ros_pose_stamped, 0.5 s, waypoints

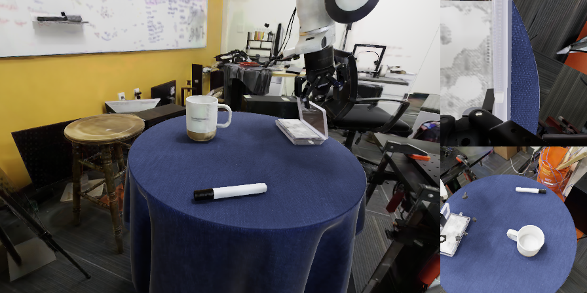R 382 -219 99, -30 -13 -95, -85 -42 32, 88. Camera 467 510 269, 28 -85 -45, -94 -33 5
pose: {position: {x: 0.3824, y: -0.2187, z: 0.0989}, orientation: {x: 0.837, y: -0.522, z: -0.092, w: 0.135}}
gripper: {position: 0.0880}

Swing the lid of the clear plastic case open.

pose: {position: {x: 0.3226, y: -0.2357, z: 0.0949}, orientation: {x: 0.851, y: -0.525, z: -0.008, w: 0.010}}
